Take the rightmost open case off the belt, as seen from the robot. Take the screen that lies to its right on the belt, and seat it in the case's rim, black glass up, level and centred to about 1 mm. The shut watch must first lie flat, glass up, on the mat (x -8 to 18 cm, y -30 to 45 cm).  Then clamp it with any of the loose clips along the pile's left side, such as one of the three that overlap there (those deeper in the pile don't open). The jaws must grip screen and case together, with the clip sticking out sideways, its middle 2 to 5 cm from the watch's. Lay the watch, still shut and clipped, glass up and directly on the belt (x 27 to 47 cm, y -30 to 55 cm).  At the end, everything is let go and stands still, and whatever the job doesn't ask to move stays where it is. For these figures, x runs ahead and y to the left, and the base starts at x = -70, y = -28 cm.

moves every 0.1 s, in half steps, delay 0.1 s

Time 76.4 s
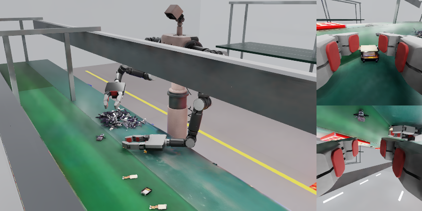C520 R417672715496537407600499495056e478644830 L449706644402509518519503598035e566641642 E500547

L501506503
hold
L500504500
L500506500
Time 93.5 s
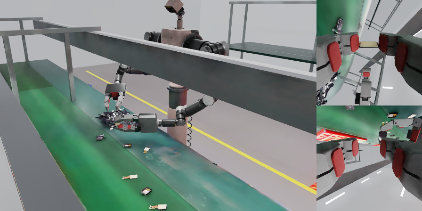C520 R422668698499534406599491496056e478631822 L435682662400505504494409459039e579635649 E500547

R509494475498498495500e487500500 L492500507527498501500
R507496479 L494502508521498500500
R506496480 L493498510521498500500
R508494477499500497500 L493500510528500499500
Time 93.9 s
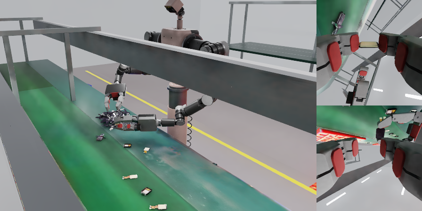C520 R424667693501533406599489497056e476631820 L434682663400505503495418443039e578635650 E500547

R509494480 L494500508522500501500
R507496479499500497500e492500502 L493500505522498501500e497504514
R509496475497500496500e487500502 L491500509528498499500e499504515
R509498482 L494500506521498500500
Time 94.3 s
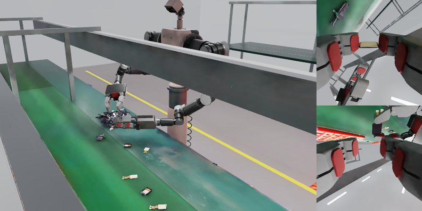C520 R426666688501531405599486497056e476630818 L432682665400504503495431428039e576635652 E500547

R506496480499500497500 L494498508522498501500
R506496476 L492500507528498499500
R506496480499500497500 L494500506521500500500
R506500480e483498502 L494500506522500501500
